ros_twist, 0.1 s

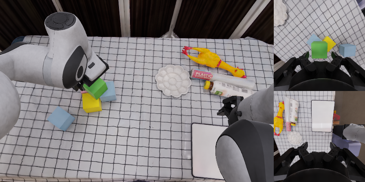R 335 -245 314, 1 1 -100, -100 0 -1, 85. L 524 188 169, 0 -1 -100, -80 60 0, 85. Camera 225 0 831, 38 1 -93, 7 -100 2

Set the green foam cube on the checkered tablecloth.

right_twist: {linear: {x: 0.000, y: 0.000, z: 0.000}, angular: {x: 0.00, y: 0.00, z: 0.00}}
right_gripper: {position: 0.085}
left_twist: {linear: {x: 0.004, y: -0.001, z: -0.132}, angular: {x: 0.04, y: 0.03, z: 0.02}}
left_gripper: {position: 0.085}
